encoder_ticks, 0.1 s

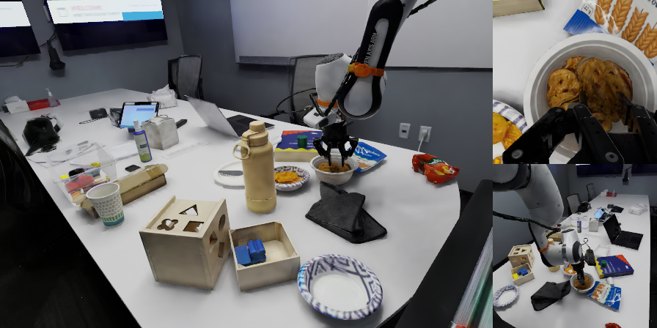R joints -26 37 1 -125 -44 165 -96, 502 -218 62, 3 -21 -98, -92 -38 5, 38. Camera 65 546 484, 69 -59 -43, -68 -73 -10
1750,2467,2064,626,1543,3921,953,38

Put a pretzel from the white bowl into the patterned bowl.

1760,2494,2053,648,1534,3933,964,39
